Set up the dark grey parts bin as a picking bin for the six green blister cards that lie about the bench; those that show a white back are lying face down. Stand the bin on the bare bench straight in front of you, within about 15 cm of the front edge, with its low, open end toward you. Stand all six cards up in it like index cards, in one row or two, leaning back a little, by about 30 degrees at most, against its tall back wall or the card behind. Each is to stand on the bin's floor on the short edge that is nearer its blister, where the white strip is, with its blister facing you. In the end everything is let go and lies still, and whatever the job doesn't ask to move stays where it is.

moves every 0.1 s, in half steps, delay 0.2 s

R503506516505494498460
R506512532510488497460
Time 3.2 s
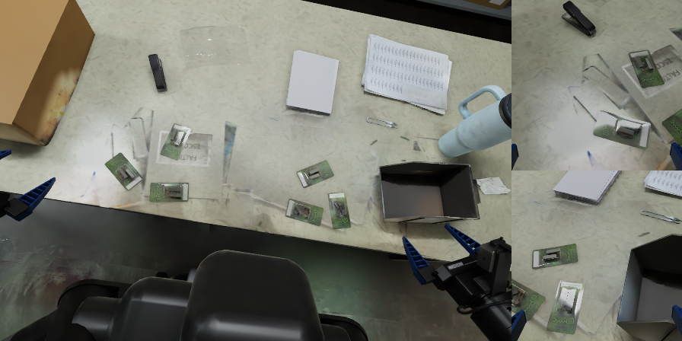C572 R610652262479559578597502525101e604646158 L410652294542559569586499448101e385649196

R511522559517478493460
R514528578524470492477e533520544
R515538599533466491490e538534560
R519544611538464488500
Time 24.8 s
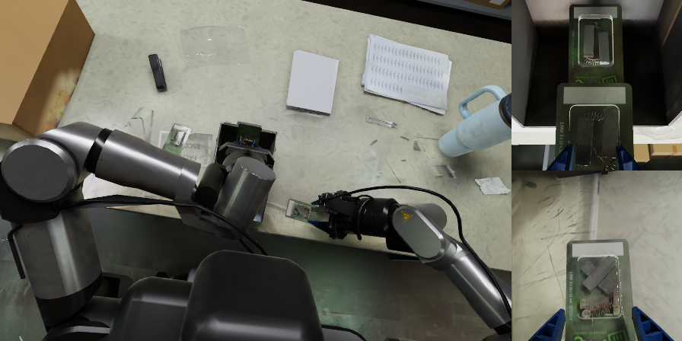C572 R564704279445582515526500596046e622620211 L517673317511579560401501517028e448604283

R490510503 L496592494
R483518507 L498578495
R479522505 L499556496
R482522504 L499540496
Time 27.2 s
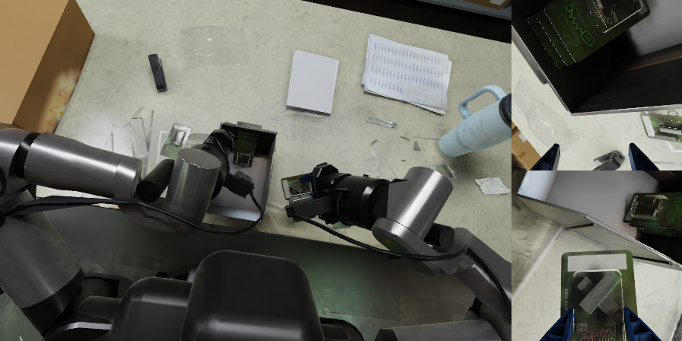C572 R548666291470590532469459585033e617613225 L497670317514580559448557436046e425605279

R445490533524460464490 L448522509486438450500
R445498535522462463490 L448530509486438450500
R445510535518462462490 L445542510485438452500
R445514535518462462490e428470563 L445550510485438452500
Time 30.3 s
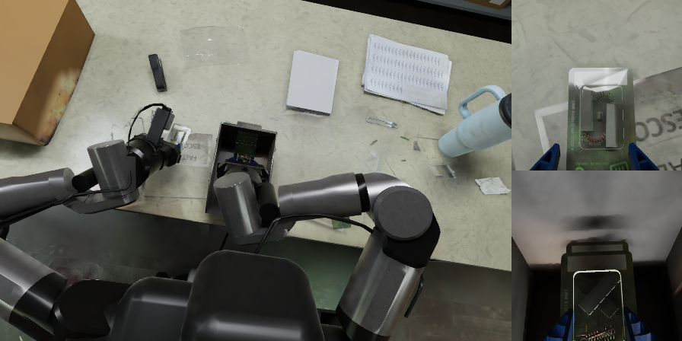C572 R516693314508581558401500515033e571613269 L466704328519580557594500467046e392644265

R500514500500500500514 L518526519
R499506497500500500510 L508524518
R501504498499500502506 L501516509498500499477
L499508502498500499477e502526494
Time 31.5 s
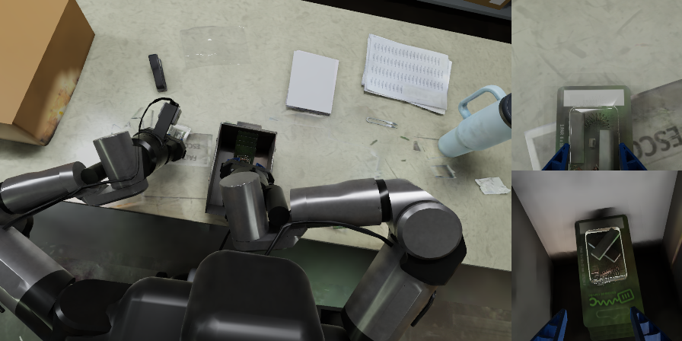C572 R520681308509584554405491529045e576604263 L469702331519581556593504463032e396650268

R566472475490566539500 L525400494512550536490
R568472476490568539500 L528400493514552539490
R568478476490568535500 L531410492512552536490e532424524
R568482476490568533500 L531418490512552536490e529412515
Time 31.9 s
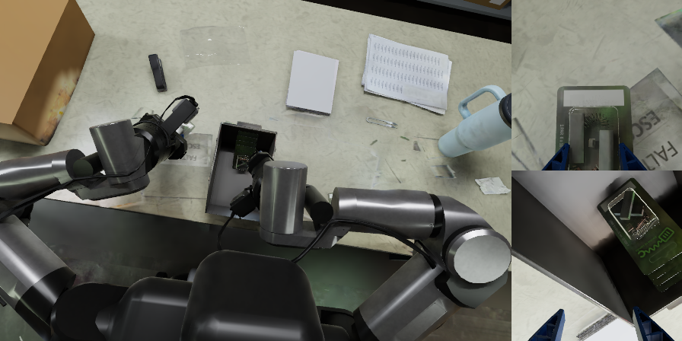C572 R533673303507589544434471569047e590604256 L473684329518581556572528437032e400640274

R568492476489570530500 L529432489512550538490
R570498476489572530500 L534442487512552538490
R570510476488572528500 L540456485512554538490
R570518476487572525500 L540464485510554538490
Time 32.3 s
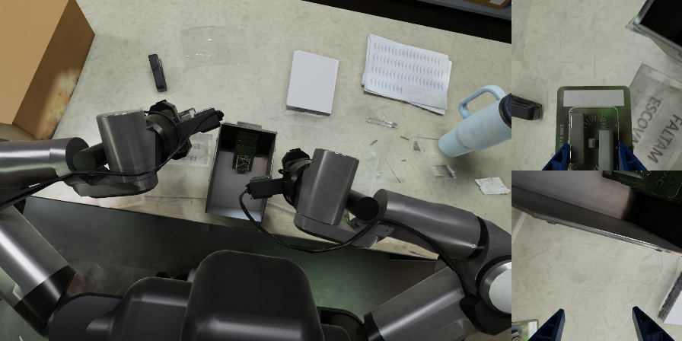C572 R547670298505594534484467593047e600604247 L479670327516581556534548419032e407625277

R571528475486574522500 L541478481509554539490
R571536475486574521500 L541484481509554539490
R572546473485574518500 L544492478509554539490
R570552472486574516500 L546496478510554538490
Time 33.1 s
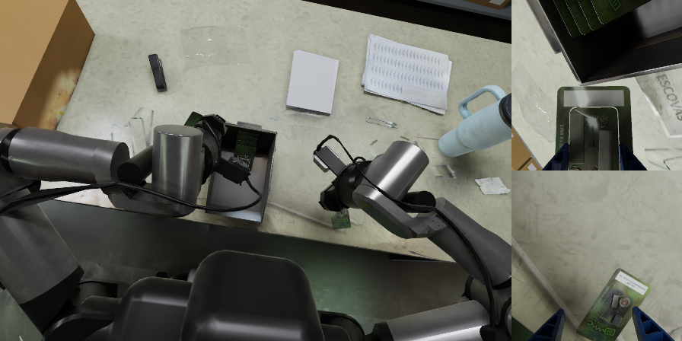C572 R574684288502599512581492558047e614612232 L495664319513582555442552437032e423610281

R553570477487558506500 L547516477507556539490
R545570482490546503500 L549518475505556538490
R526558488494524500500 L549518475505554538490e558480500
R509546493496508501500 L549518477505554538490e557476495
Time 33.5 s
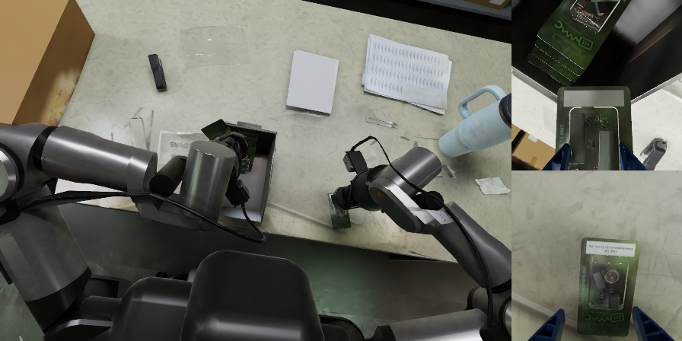C572 R585695284500600503598499519047e617615229 L503666316512583555414536465033e432607282

R499526496 L544514480505548534490
R501510496 L539514480504542529490
L530510483503532522490
L519506488501522515490
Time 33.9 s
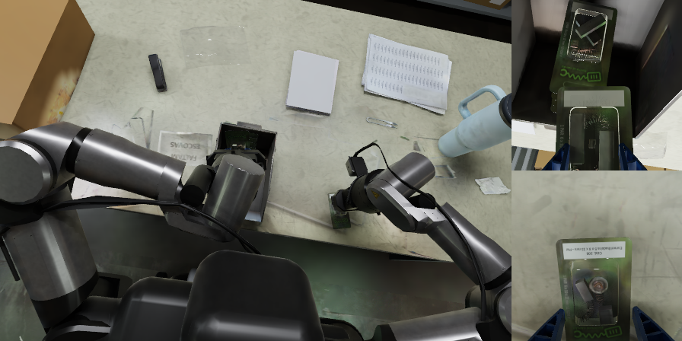C572 R588704283500600499600500509047e617618229 L512670311510583554400509504033e443603282

L511504493500510506490
L506504494e506494496
L504502495e503494497
L504500495
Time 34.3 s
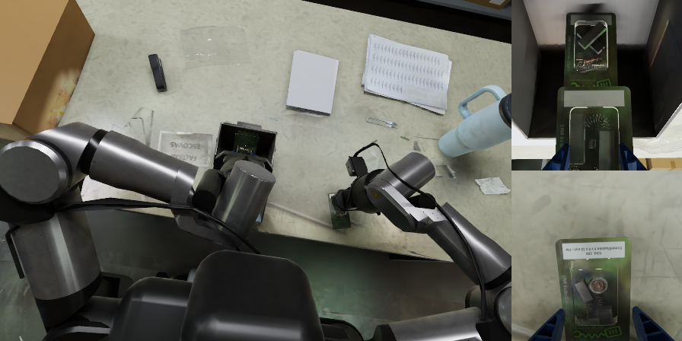C572 R588704283500600499600500509047e617618229 L515671310509584554401501516033e447603282

L504500495
L504500495
L504502495
hold
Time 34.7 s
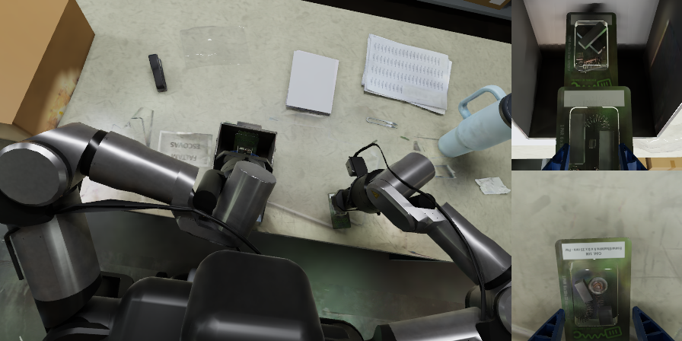C572 R588705283500600499600500509047e617618229 L515671310509584554401500516033e447602282

hold
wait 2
R497510501 L501518498
R495520502 L501534498
R496524501 L499568497
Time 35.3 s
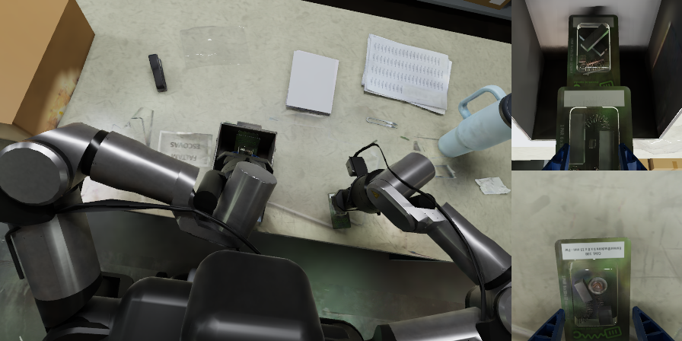C572 R588705283500600500600500508047e617618229 L516672309510584554401501517033e448603282

R498524499 L498588499
R499514497500498500477 L495590496
R499504497500498500476 L494578498
R498500499500500500486 L496556499
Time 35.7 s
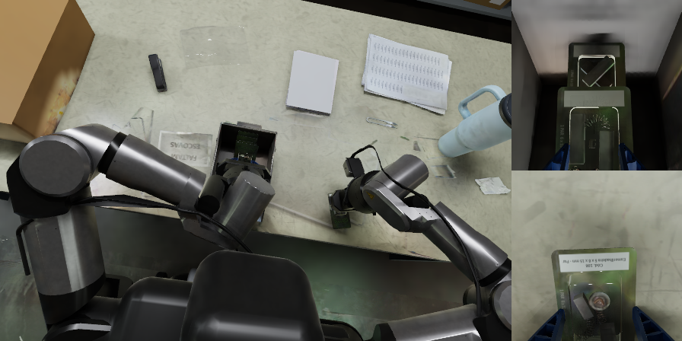C572 R588709283500600500600500508042e617619230 L516685309510583554401501517033e450608285

R498500499500500500491 L496540499
R498482499500498500491 L500528500e506500500
R498464499500496500491 L498526499e507496498
R497466503508466501490 L499512502500500500514
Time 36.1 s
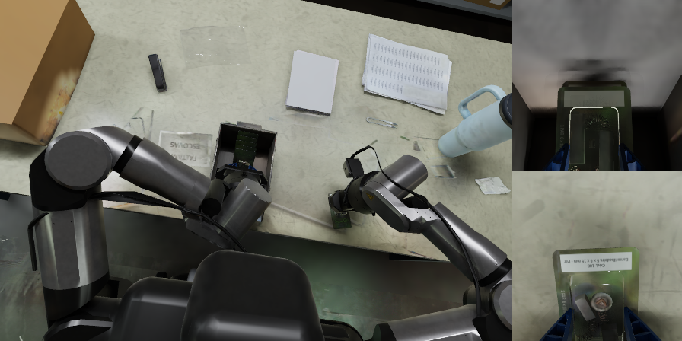C572 R588709283500600500600500508033e617619230 L516694309510584554401501517033e452613287

R494480504514438503490 L499504502500500500510
R495506502536454511490 L499500502500500500507
R497524503558476523490
R500526487561492526490 L496484492
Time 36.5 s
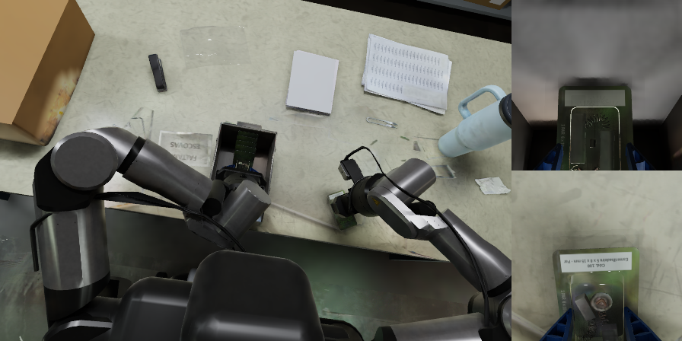C572 R587705283499600503595500531033e618618227 L516697309510584553401501517042e454612287

R502520484558500527490 L495468483
R502514482543502522490 L497432486
R504514482526504516490e484480452 L494406494
R502508490512500507490e491478488 L457408508
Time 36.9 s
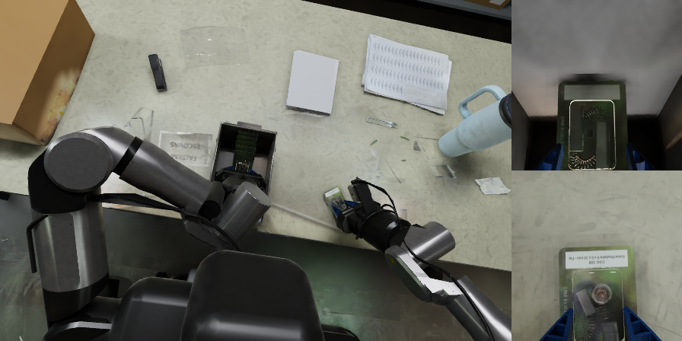C572 R586707285478584549591499542033e620618197 L515693306509585553401500517042e451610286

R502510488 L418428515
R498486495 L389452517
R494462500 L385464518e361512467
R480434514503482491490 L381476519e361526456
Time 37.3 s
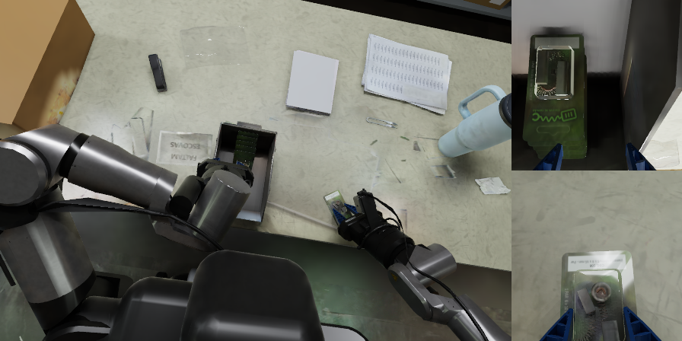C572 R587709284475578557591500541033e619615191 L506679307509584553401500517042e439603282

R463418525509468482490 L379480518
R441404538515452476490 L379484518
R427400544519440471490 L379486518
R418396549522434470490e509496552 L388490517
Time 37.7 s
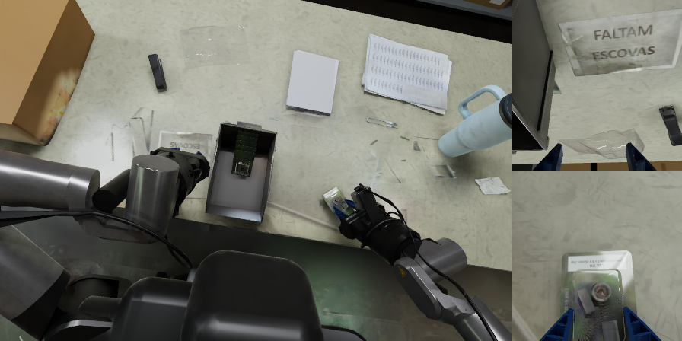C572 R584699284473580554586494551033e618614189 L482673311510584553402500518042e412605272

R420396550524432468490e508494565 L399492515
R420410544523434466490 L428496510
R419418541524436464490 L451498506
R417428536525436460490 L478500503
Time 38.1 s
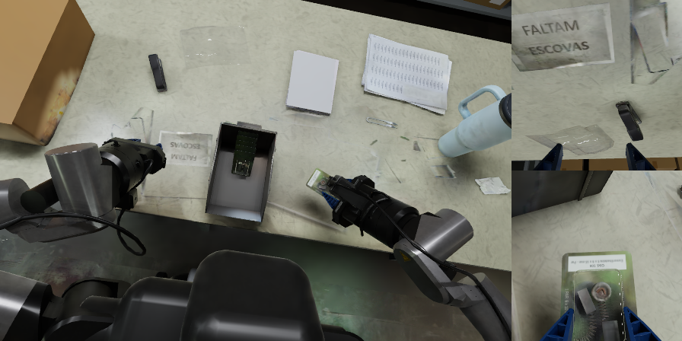C572 R567678293467580551546467582033e619614200 L458670315510584554402500518042e392610252

R418440532526438458490 L491502501
R418458528525440456490
R419468524523440453490
R419484518521442448490
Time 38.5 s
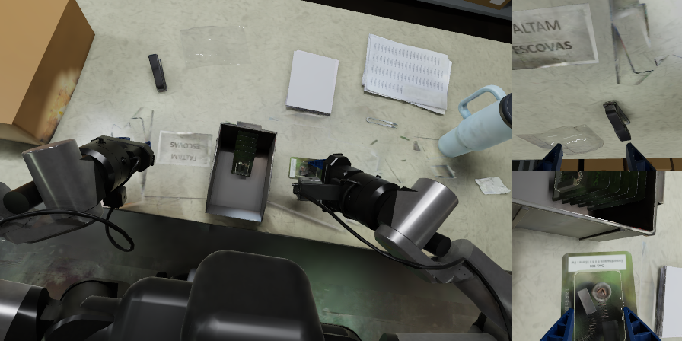C572 R552666300469581549495447585033e619615219 L454670315510584553401500517042e389611248

R420494516520444445490e442496619
R420508509516444444490e426490616
R421514507514446443490
R425520507510448442490
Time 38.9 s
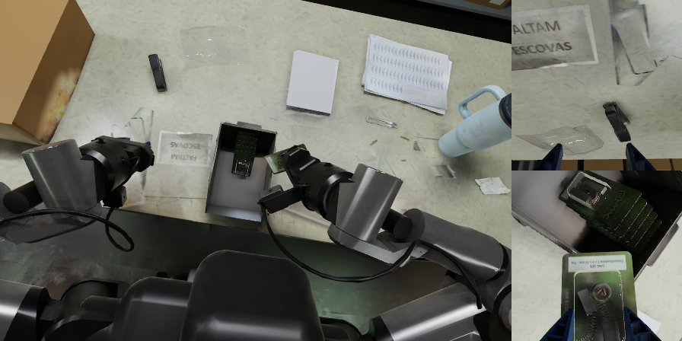C572 R539664304479584550449447568033e611614239 L454670315510584553401501517042e389611248

R425522507507448441490
R434520506505454444490e387460555
R441516504503458450490e392456535
R460508505503470463490
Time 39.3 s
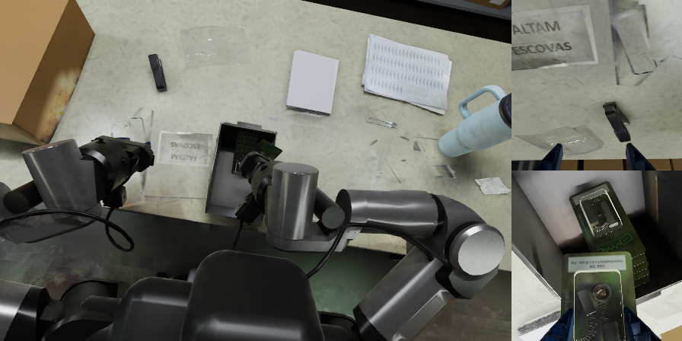C572 R525668306495586551411473538033e592611259 L454670315510584553401501517042e389611248

R471506502501480475490
R487502502500490487490
R496498501e489484494
Re496484492
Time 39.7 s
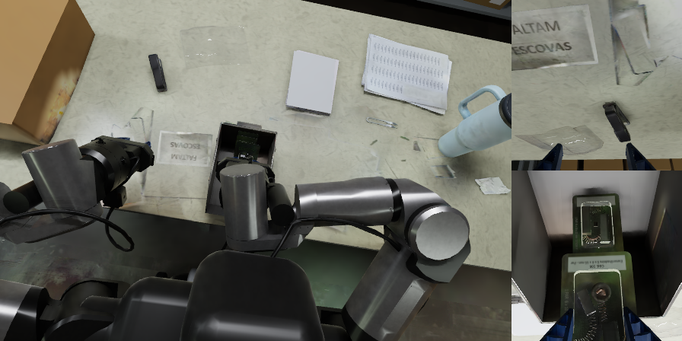C572 R516672307507585552401499515033e575605264 L454670315510584553401501517042e389611248

R499496502
hold
hold
hold
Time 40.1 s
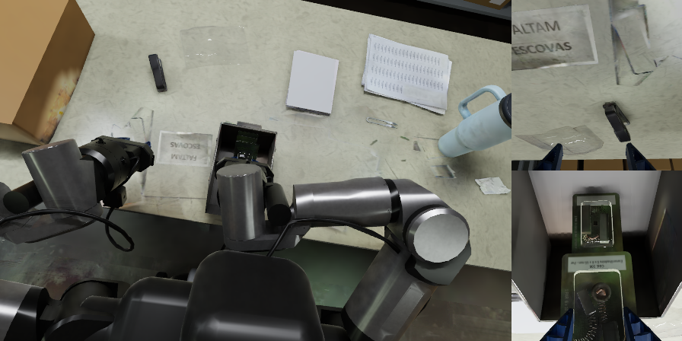C572 R515671307508585552401500515033e574604264 L454670315510584553401501517042e389611248

R498516499
R499534497
R501566496
R501588496
R502590494
R502580494e486522514
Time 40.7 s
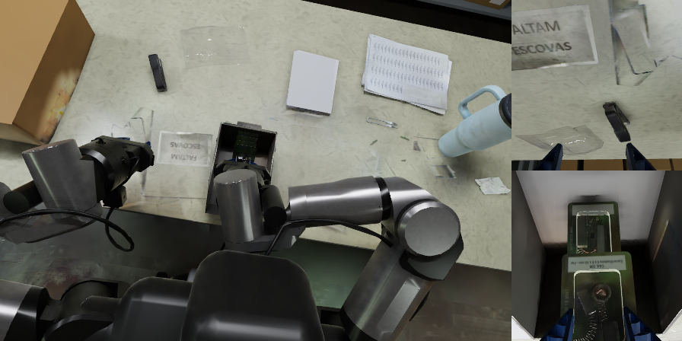C572 R515679307508584553401499515033e573606266 L454670315510584553401501517042e389611248

R503558497e489508507
R505540498
R501526498
R501528496
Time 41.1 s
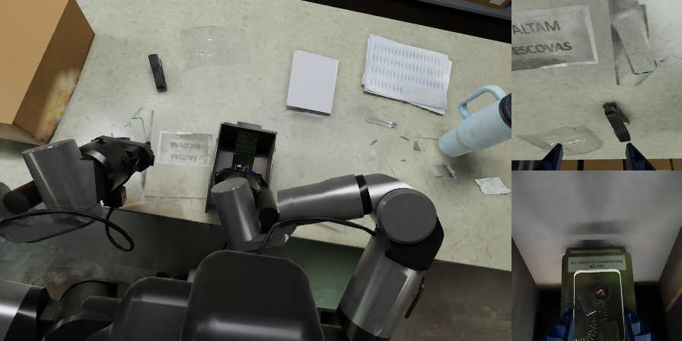C572 R515693307508585552401500515033e571611269 L454670315510584553401501517042e389611248

R501518498499502502514
R501510498499502502510
R501504498500500500507e495488496
R501504498e495486496
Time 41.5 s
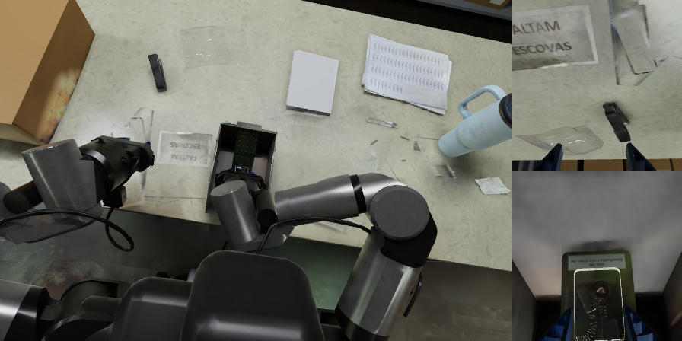C572 R515696307508585553401500515035e570612270 L454670315510584553401501517042e389611248

R501484492
R497472484
R496438492
R498416499
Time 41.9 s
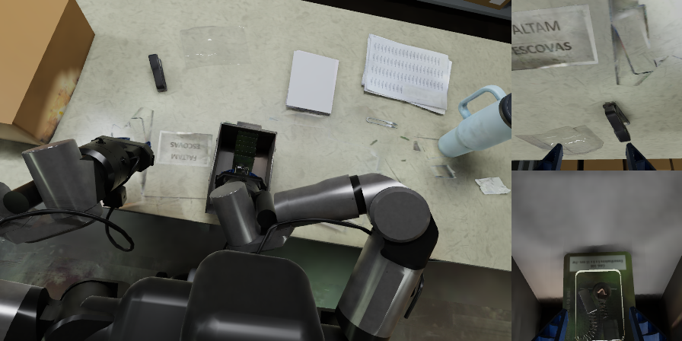C572 R515696306508585552401500515043e569611269 L454670315510584553401501517042e389611248

R498404512
R499408515
R499430515e514484486
R498452510e509494493
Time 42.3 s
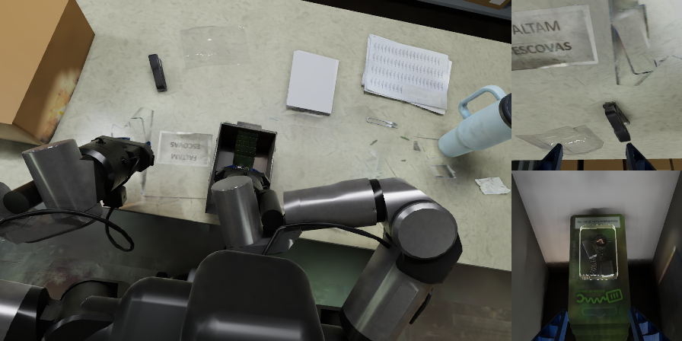C572 R515680305508585552401501515043e572603264 L454670315510584553401501517042e389611248

R497480501
R499494502
hold
hold
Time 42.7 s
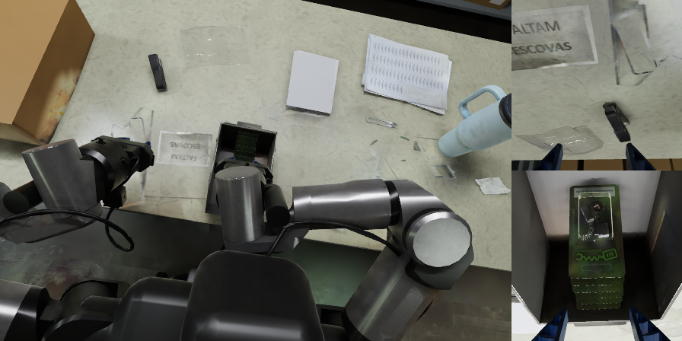C572 R515672306508585553401500515043e573601263 L454670315510584553401501517042e389611248

hold
hold
hold
hold
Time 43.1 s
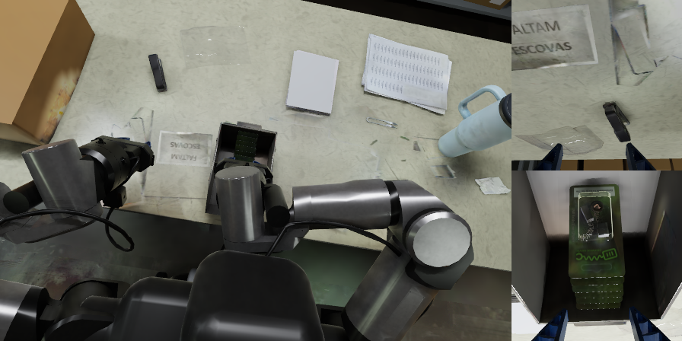C572 R515672306508585553401500515043e573601263 L454670315510584553401501517042e389611248

hold
hold
hold
hold
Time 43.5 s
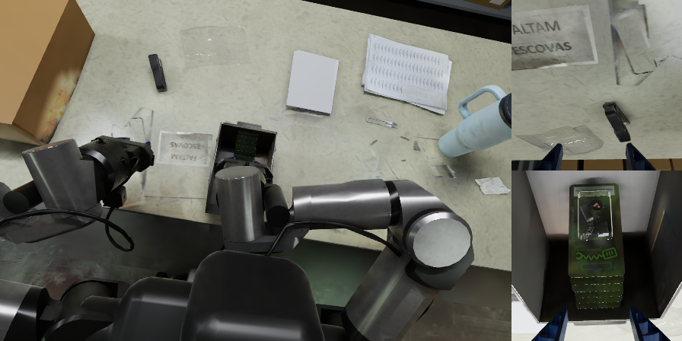C572 R515672307508585553401500515043e573601263 L454670315510584553401501517042e389611248

hold
hold
hold
hold
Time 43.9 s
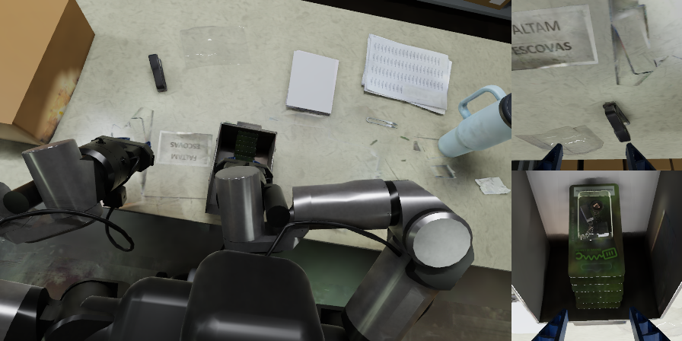C572 R515672307508585553401500515043e573601263 L454670315510584553401501517042e389611248

done
